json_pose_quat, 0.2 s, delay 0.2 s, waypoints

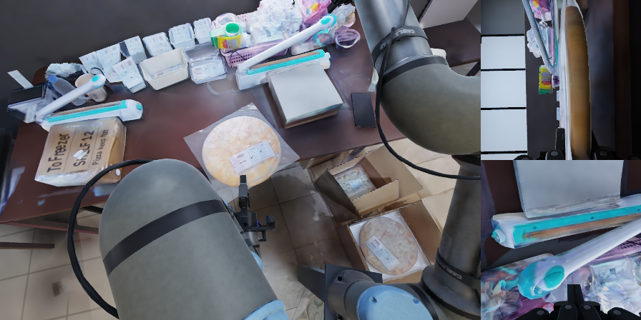R 866 -135 278, 19 44 -88, -34 87 36, 0. L 299 90 53, 98 21 -2, -2 0 -100, 20. Camera 82 0 759, 38 15 -92, 16 -98 -9
{"right": {"position": [0.866, -0.135, 0.278], "rotation": [0.130, -0.149, 0.958, 0.208], "gripper": 0.000}, "left": {"position": [0.299, 0.090, 0.053], "rotation": [0.546, -0.552, 0.450, -0.440], "gripper": 0.020}}

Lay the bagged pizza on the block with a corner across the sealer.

{"right": {"position": [0.889, -0.122, 0.249], "rotation": [0.130, -0.122, 0.961, 0.209]}, "left": {"position": [0.298, 0.091, 0.119], "rotation": [0.547, -0.553, 0.449, -0.440], "gripper": 0.000}}
